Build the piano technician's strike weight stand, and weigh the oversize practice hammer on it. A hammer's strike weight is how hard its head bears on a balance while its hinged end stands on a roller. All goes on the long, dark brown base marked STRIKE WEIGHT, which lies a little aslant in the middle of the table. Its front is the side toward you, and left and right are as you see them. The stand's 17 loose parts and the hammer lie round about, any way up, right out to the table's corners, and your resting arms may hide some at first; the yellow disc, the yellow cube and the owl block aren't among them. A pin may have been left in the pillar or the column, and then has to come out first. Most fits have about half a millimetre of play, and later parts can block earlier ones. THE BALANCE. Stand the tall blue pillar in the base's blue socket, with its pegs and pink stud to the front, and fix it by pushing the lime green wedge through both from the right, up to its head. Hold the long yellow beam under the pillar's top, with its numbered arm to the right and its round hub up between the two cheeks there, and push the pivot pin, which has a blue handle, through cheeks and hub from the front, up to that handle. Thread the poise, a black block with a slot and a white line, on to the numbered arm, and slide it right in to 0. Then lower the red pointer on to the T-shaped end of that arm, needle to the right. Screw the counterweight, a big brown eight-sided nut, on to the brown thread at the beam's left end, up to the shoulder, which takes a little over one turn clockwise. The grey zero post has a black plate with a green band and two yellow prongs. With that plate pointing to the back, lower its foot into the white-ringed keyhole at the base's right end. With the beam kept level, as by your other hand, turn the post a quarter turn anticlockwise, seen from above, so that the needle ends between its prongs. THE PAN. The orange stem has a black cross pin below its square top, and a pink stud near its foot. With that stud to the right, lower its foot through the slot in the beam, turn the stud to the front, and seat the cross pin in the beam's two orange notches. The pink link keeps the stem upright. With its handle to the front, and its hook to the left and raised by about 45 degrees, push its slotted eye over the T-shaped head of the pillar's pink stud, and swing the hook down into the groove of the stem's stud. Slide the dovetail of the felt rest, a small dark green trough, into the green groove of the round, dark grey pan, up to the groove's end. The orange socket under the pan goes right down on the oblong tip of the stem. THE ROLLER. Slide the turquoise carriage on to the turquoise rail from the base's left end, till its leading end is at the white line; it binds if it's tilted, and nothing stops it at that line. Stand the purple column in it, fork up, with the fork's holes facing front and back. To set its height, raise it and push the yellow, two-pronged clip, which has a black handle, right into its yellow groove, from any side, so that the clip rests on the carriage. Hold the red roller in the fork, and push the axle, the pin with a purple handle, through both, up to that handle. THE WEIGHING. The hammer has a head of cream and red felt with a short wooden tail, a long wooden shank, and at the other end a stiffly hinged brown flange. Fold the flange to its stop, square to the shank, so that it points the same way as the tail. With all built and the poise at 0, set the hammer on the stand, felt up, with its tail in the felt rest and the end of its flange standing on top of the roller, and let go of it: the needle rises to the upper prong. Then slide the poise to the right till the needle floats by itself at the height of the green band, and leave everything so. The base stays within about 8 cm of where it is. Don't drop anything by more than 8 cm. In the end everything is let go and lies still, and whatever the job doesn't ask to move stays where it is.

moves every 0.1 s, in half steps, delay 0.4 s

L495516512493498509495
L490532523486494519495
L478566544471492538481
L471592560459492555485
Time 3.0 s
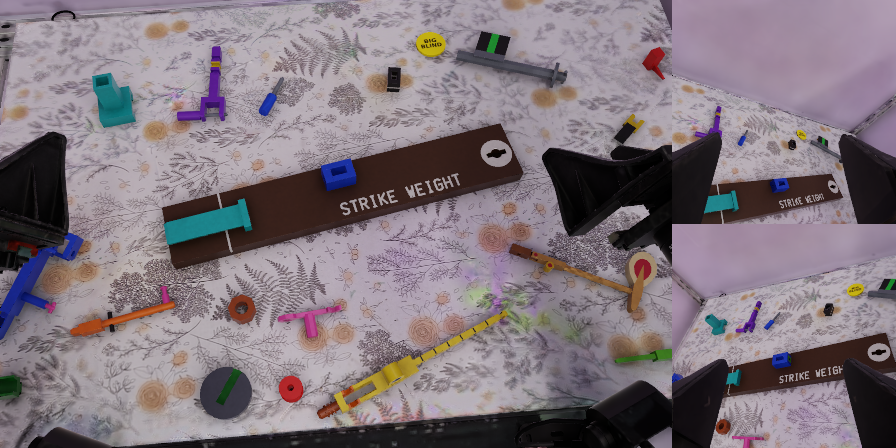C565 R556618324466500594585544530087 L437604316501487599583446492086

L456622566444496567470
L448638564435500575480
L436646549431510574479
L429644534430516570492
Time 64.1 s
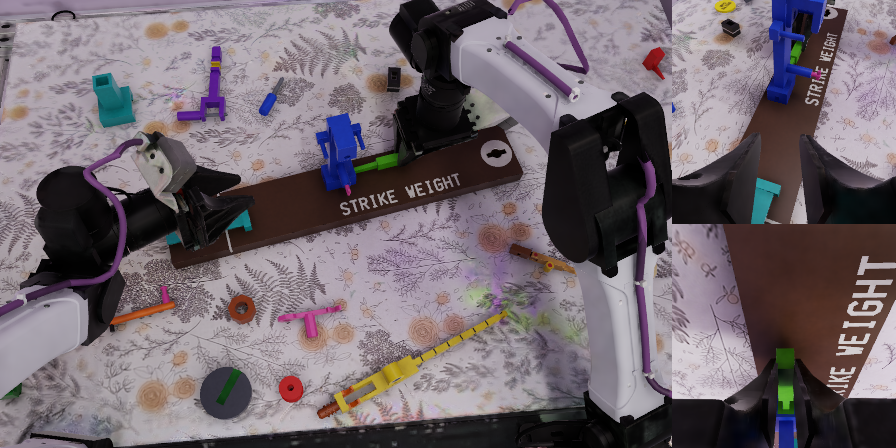C565 R524696365504600504525503403012 L471671343581510557558498418028

R473506492495500506490
R471504491495500506490
R467504491495500506490
R467504491495500506490
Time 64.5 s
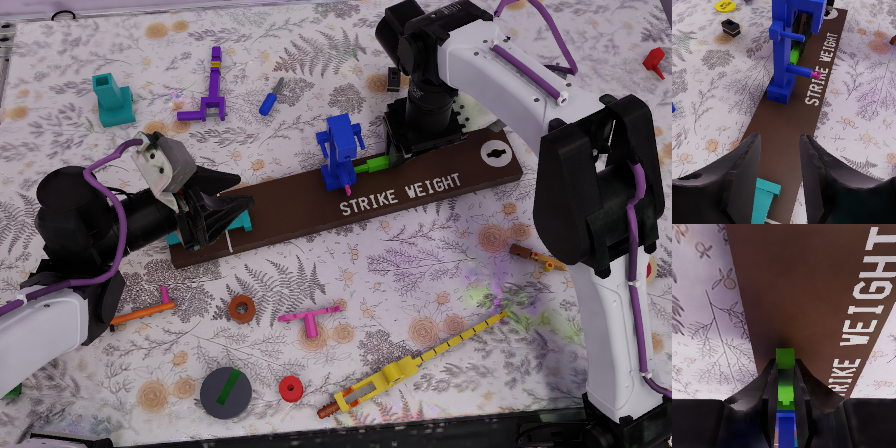C565 R521696364505600505525503403012 L471671343581510557558498418028

R471504491495500508490
R472504494497500508490
R472504494497498508490
R472504494497498508490
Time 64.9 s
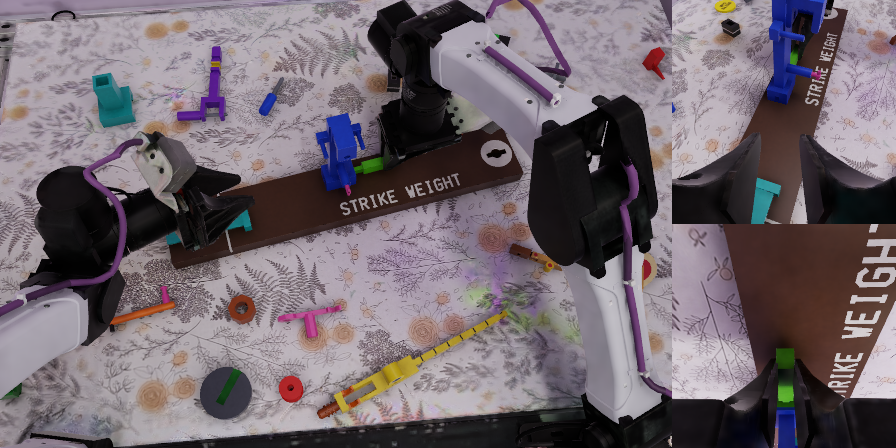C565 R519696364505600504525503403012 L471671343581510557558498418028

R472504494497498508490
R472504494497498508490
R474504494497498508490
R474504494499498508490
R477504492497498508490
R477504492497498508490
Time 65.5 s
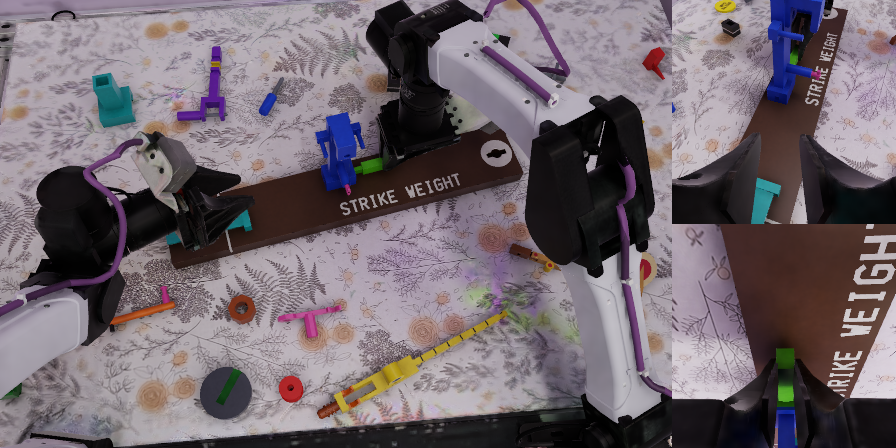C565 R519696363506600503524502403012 L471671343581510557558498418028

R477504492497498508490
R477504492497498508490
R478504494497498508490
R478504494497498508490
R478504494497498508490
R480504494497498508490
R480504494497498508490
R482504494497498508490
R484504495497498506490
R486502495
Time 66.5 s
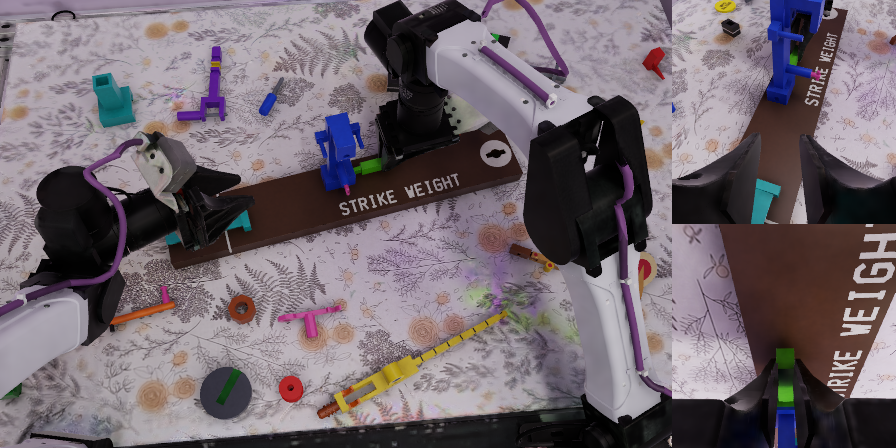C565 R518696363506600503524502403012 L471671343581510557558498418028

R496500498
R508498501
R508498501
R508498501
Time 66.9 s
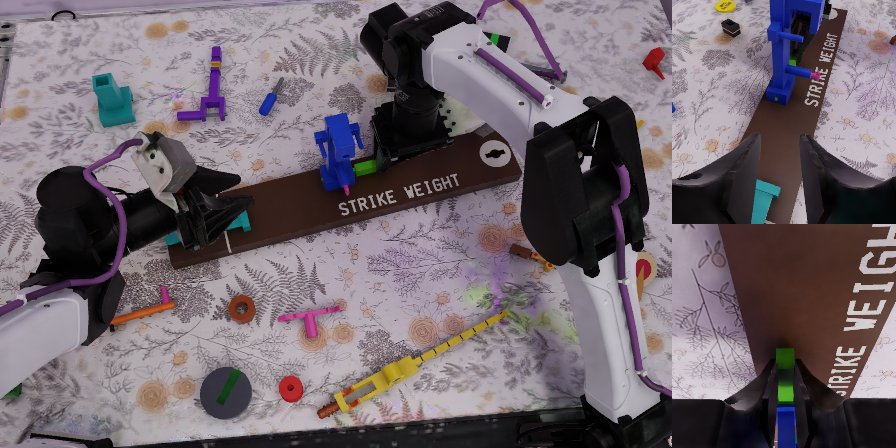C565 R516697363503600502525502403012 L471671343581510557558498418028

R508498501
R508498501
R508498501
R508498501
R508498501
R506498501
R506498503500500500514
R506498503502500500513
R506498503502500500512
R521502510505500490500
R533504513507502485500
